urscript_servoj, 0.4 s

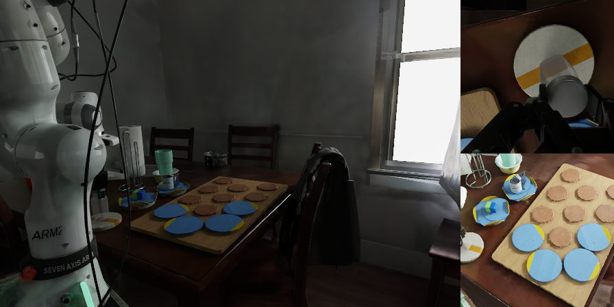R joints 16 -9 47 -154 12 148 52, 199 363 112, 0 0 -100, -2 100 0, 45. Camera -123 -622 437, 69 69 -21, 70 -71 -4
servoj([0.2860, -0.1574, 0.8145, -2.6810, 0.2078, 2.5811, 0.9151])
rq_move(127)

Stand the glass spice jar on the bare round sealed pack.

servoj([0.2832, -0.1524, 0.8140, -2.6740, 0.2015, 2.5700, 0.9260])
rq_move(64)
